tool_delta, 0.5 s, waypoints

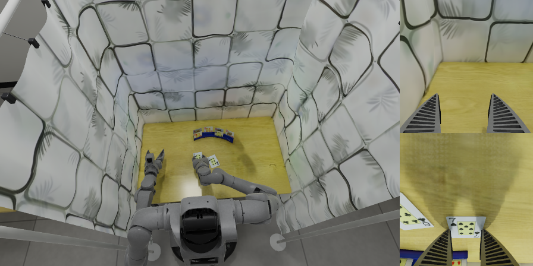R -45 1429 611, -14 74 66, -98 0 -20, 53. L -325 1346 621, -6 50 86, 100 -1 7, 89. Camera 1447, -2 87 49, 100 3 0

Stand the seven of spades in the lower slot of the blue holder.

R490499482500501500493 L500500500500500500501
